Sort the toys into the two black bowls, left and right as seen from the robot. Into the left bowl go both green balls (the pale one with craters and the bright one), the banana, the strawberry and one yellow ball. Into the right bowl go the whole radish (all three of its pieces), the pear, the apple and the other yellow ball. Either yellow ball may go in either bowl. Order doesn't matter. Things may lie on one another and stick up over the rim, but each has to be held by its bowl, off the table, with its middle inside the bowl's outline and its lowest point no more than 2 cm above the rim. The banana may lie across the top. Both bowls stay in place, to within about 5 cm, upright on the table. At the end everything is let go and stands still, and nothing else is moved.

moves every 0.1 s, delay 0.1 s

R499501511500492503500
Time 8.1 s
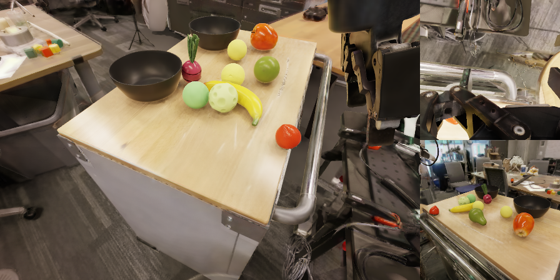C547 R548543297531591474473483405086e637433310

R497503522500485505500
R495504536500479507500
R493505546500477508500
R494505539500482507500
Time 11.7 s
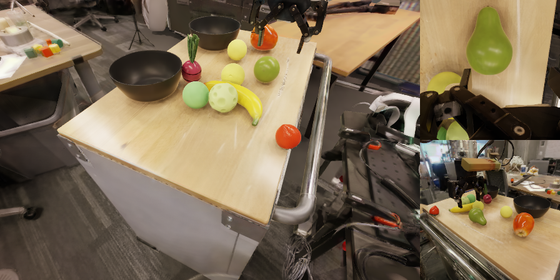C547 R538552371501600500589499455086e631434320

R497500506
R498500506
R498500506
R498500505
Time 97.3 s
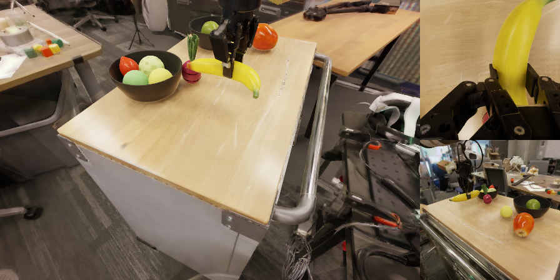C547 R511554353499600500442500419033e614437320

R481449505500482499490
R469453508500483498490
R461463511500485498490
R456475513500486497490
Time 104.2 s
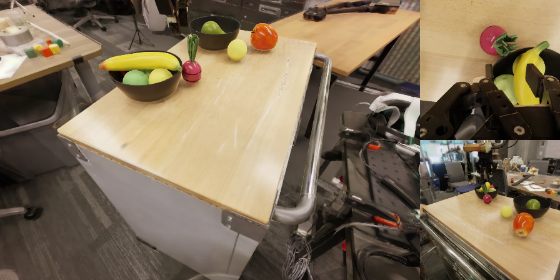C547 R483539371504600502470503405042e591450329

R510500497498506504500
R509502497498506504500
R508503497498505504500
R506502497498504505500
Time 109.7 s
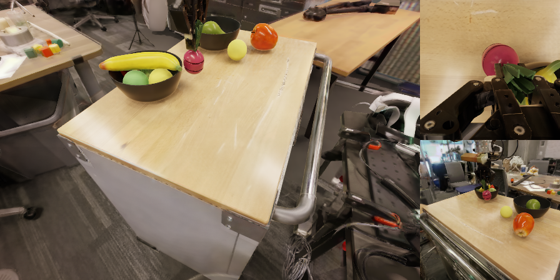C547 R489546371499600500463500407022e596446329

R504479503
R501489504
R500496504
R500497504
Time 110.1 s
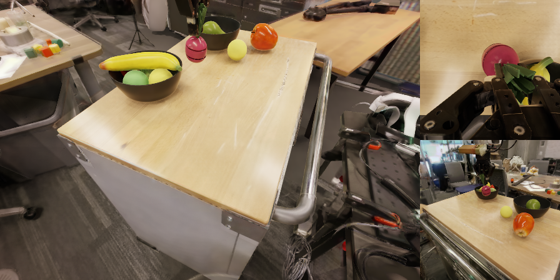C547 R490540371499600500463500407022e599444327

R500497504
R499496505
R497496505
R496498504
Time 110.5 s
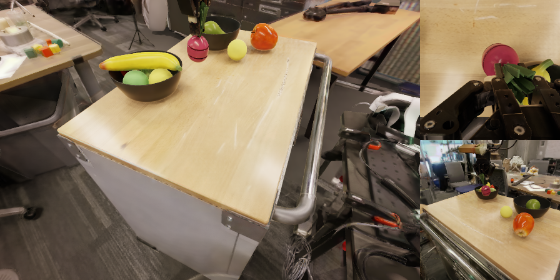C547 R491539372500600500463500407022e599444328

R496501502
R497502501
R498503501
hold
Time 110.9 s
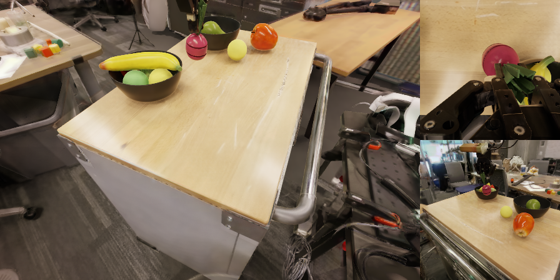C547 R490539372500600500463500407022e599444328

hold
hold
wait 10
R505497509
R508496519
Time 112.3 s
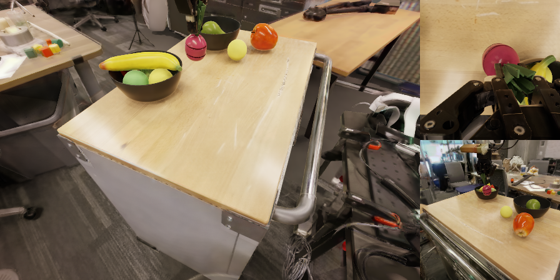C547 R490540372501600500463500407022e598445328

R513494532
R516493540
R515492541
R515492542
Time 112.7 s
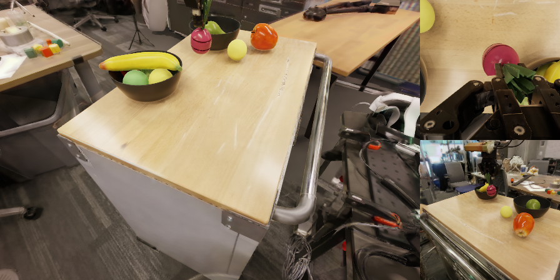C547 R494538381501600501463502407022e599445330

R514493542
R513494543
R508497532
R506498533
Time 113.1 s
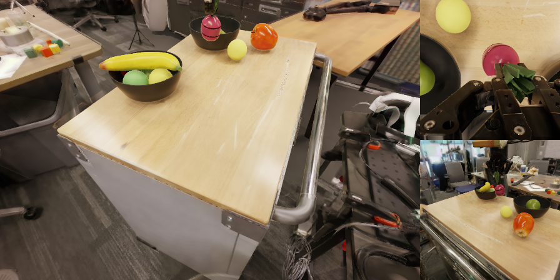C547 R500535396501600502463503407022e600445333

R506498535
R507498541
R504500534497500501490
R504501535497500501490
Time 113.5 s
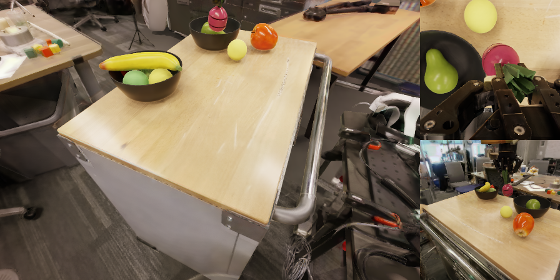C547 R505533406502600503463503407022e600446336

R504501537497500502490
R505501542497500502490
R503502534497500502490
R501516528497500502490
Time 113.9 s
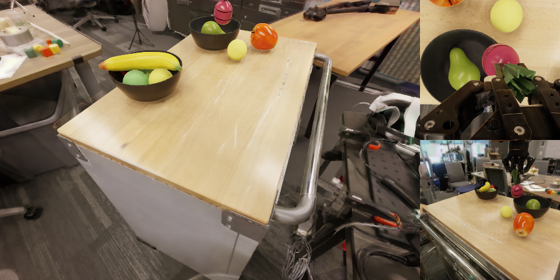C547 R508532416502600503463503407022e599448339

R498529522497500502490
R496535518497500502490
R493537514498500502490
R491534511499500503490
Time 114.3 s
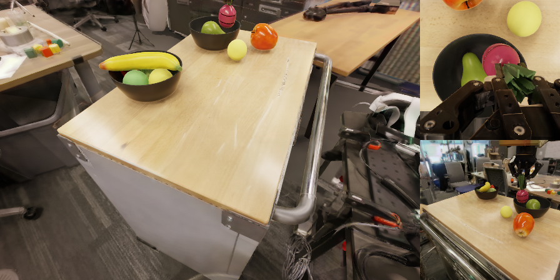C547 R511538421504600501463502407022e597450342

R489530508499501504490
R490525506499501504490
R492519504499501504490
R493517503499501504490
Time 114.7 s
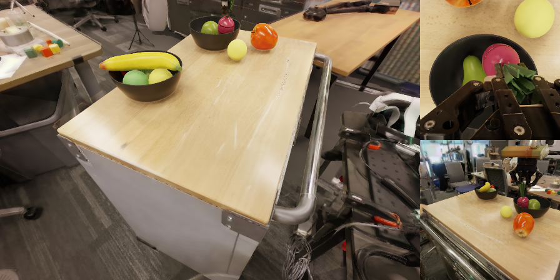C547 R510545423505600501464503407022e594453344

R493516503499501505490
R494516502499501505490
R494517502499501505490
R495517502499501504490
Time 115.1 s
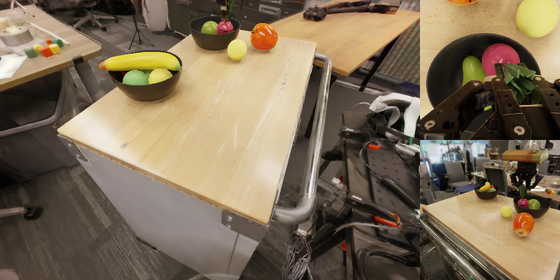C547 R510548423504600501463503407022e594454345

R495515502499500504490
R495513502499500504490
R495511502499501504526
R495509502499501504526
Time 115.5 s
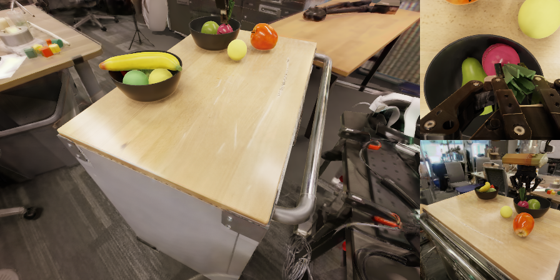C547 R510550423504600501464503407021e593454345

R495508501499501504526
R495508501499501504519
R495508501499501504510
R496507501499501504500
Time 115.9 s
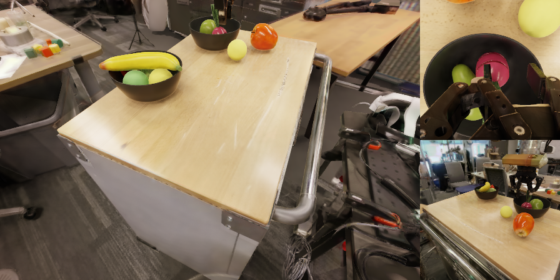C547 R509551423503600501463502407047e593454345

R498505501
R499503500
hold
R499499498
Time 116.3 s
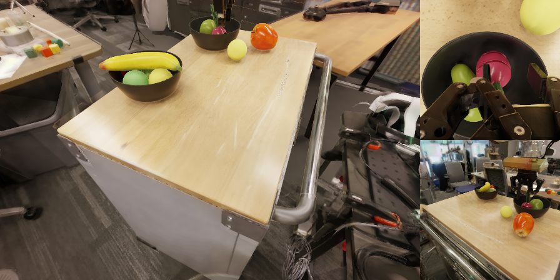C547 R509553424501600500463500407047e593454346

R499499498
hold
hold
hold
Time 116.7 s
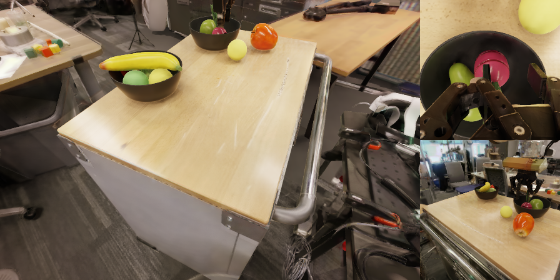C547 R508553424500600500463500407047e593454346

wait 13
R501490500500502499536
R501481500500505499536
R506472490500507499533
R512467480499508499525
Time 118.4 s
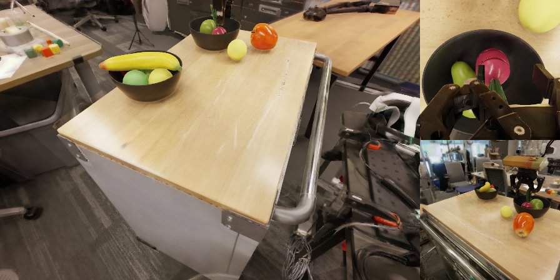C547 R508550424499600501461500408062e594453345

R517483470499508499516
R521501464499508498507
R522515465499507498500
R518521471501507498500
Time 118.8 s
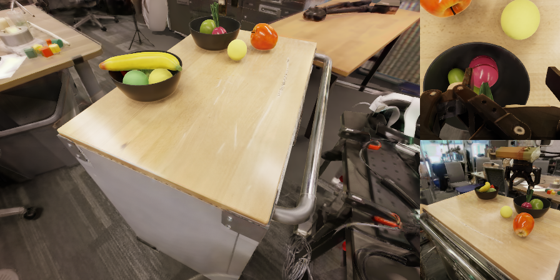C547 R512545417499600499455499411082e599449341

R515521478501506499500
R512517483502506499500
R510512488502505499500
R507507492502504499500
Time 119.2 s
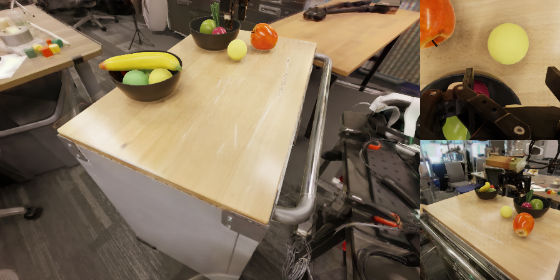C547 R516552410500600498450498413082e602446338

R505505494502504499500
R504504495502504500500
R503505495503504500500
R503505495502504499500
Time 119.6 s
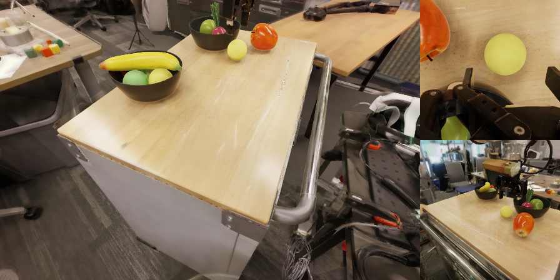C547 R518554408500600498448498415082e603445337

R503506495502504499500
R502503497502503499500
R501501499502502499500
R500499500502502499500
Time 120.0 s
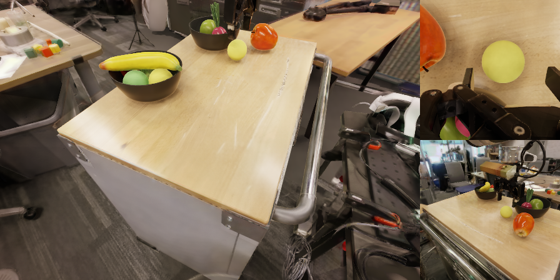C547 R519556406500600498445498416082e603444336

R499498501
R499498502
R499498502
R499499502
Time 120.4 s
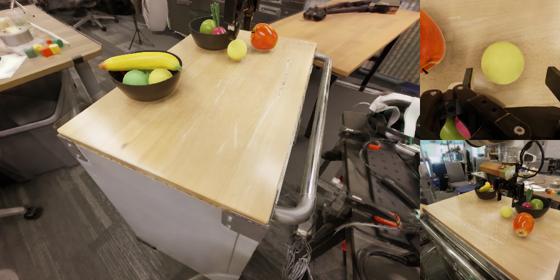C547 R519556406500600498444498417082e604444336

hold
hold
hold
hold
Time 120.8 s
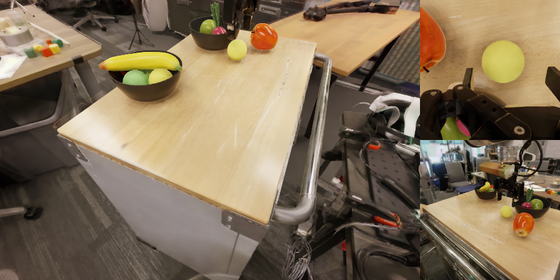C547 R519556406501600500444500417082e603444336

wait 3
R499507500
R499515501
R499525501
R499534501
R498535501
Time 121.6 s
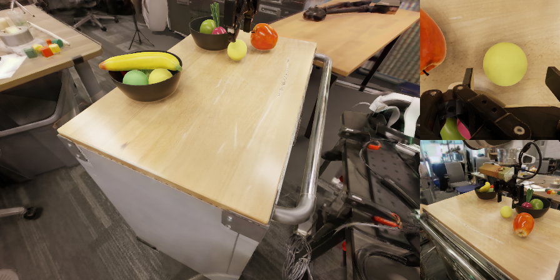C547 R519559406501600500444501417082e603445336

R497533501
R496523501
R496515500
R496508500499499501460
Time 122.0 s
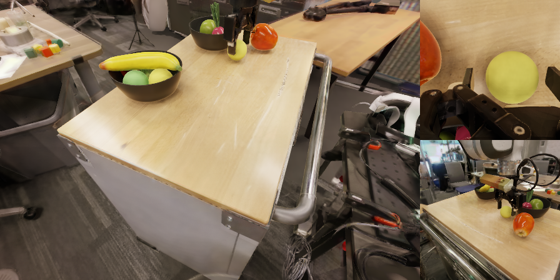C547 R520567407502600501444502417082e600447338

R496504499499499501460
R496504499499499501460
R496504499499499501460
R497504499499499501460
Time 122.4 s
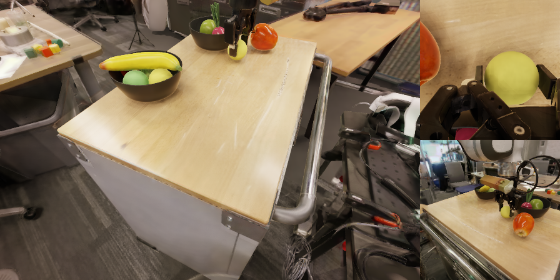C547 R520567407501600501444502417057e600447338

R497504499499499501460
R497504499499500501460
R498503499499500501460
R498502499499500501460
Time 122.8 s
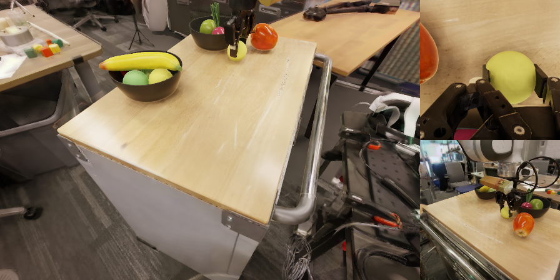C547 R519568407501600501444502417048e599447338

R498502499
R499502500
hold
hold
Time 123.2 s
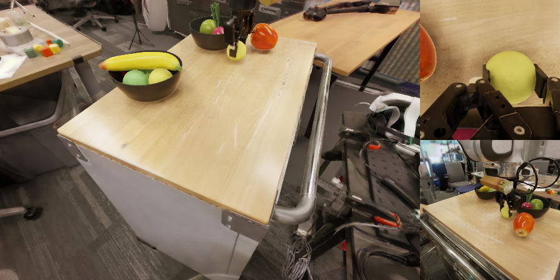C547 R519568407500600500444501417048e599447338

R500494500
R500487500
R500474500500496500490
R500462500500492500490
R502452500500489499490
R505447499499487499490
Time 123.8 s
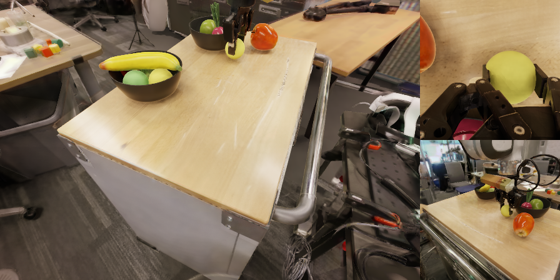C547 R517565407499600501448500415048e600446338

R507457500500491498490
R509470500500494498490
R509481500500497497490
R509488500500498497490
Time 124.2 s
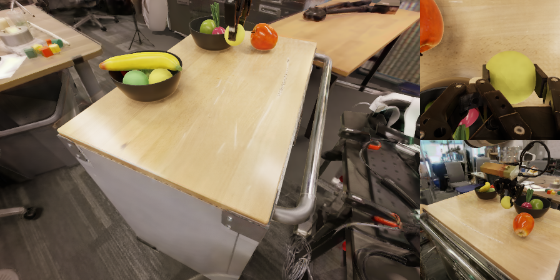C547 R516556406497600500456499410048e603444336

R509489501500499497490
R509489501500499497490
R508489502
R505490501
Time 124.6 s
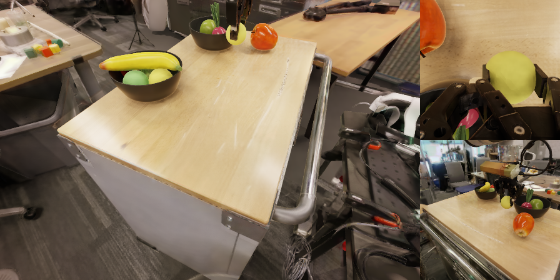C547 R518555406499600500456499410048e604444336

R503494500
R501498500
hold
R500502500
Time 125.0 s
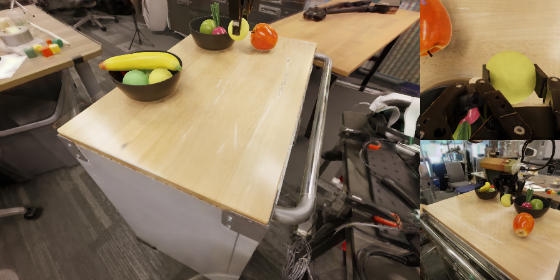C547 R519552407500600500457500410048e605443335

R500502500
R499502500
R499502500
R499502500
R500502500
R500502500
R500502500
R500502500
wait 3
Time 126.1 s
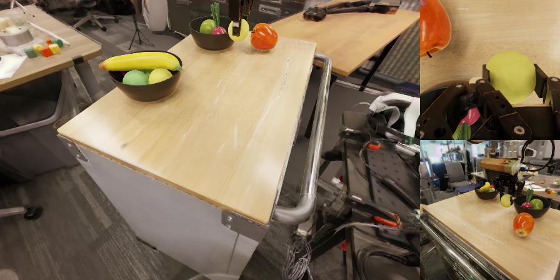C547 R519553406500600500457500410048e604444336

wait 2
R494494505500496500490
R488488510500492500490
R478477518500487500490
R470468524500484500490
R463461531500483499490
R457457536500482499490
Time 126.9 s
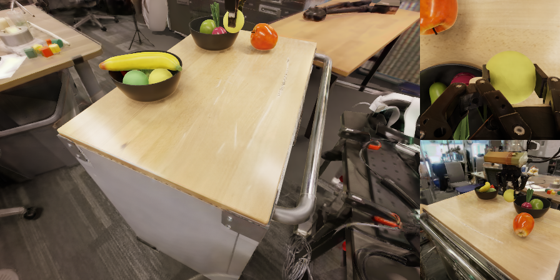C547 R514546410499600501465500406048e603445337

R454456539499482499490
R451456540499482499490
R451468540499483499490
R450478539499483499490
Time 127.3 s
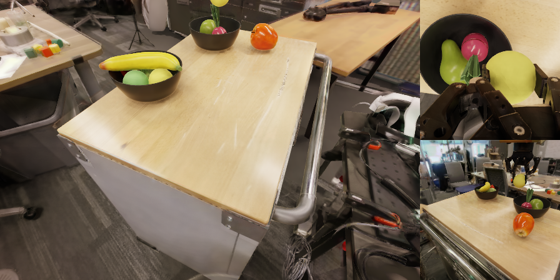C547 R504532419500600501480501402048e596452343

R457490531499486500490
R467513522499486500490
R477532513499486500490
R484541506499486500490
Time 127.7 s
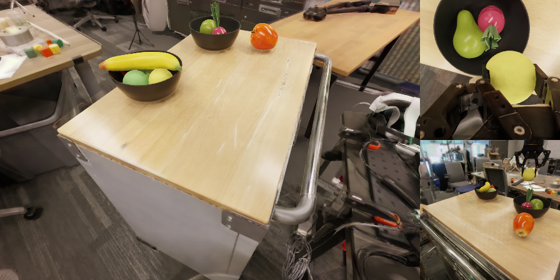C547 R495530427501600501491501400048e587463350

R488544503499486501490
R489541503500486502490
R492536501501487502490
R494531500501487502490
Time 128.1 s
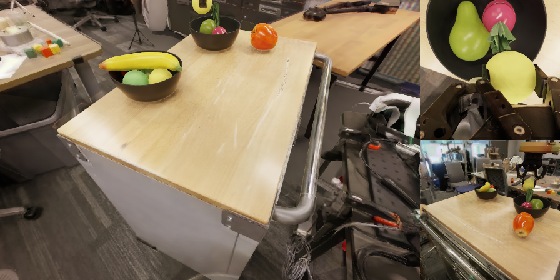C547 R492543428502600500502500400048e584469353

R496525499501487502490
R496521498501488502490
R497517498500489502490
R497512498500491502490
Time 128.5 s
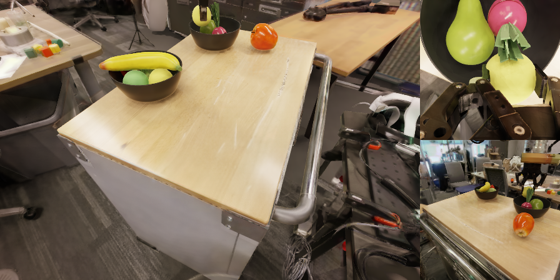C547 R492551429502600500511500401048e583470354

R496510499501493501490
R496510500501494501490
R495511499501494502490
R495512499501494502490
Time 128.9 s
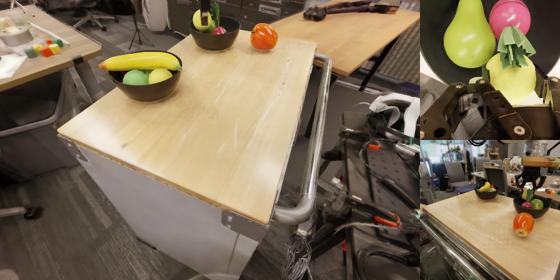C547 R492553428502600500514499401048e583470354

R496511499501494502490
R496508499501495501490
R496506500501496501490
R496504500501496502519
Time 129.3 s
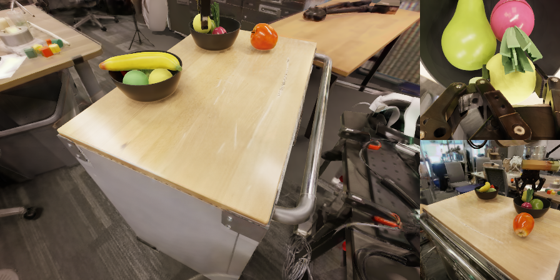C547 R492556428502600500516499401048e583470354

R496503500501496502519
R496502500501496502519
R496502499501496502514
R497501499500497501506
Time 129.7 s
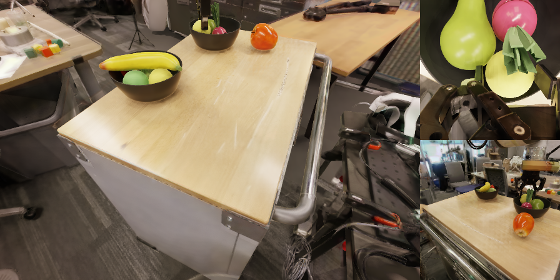C547 R492557429501600500518500402065e583471354

R498501498
hold
hold
hold
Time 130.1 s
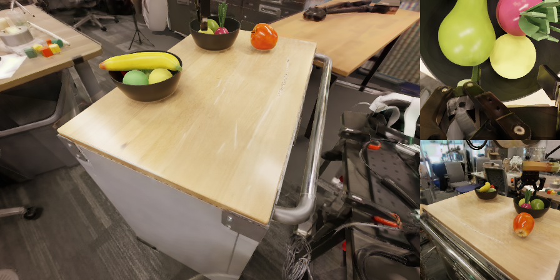C547 R491557428501600500520500402068e583471354

hold
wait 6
R504493500500502500519
R508486499500503500518
R523483499500506500517
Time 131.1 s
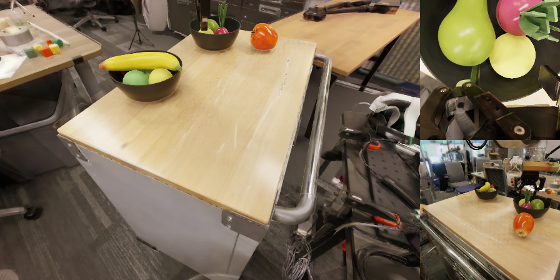C547 R491557428500600500520500402074e583470354

R538481497500509500508
R538485496500509500500
R544488493499510500500
R548491490499510500500
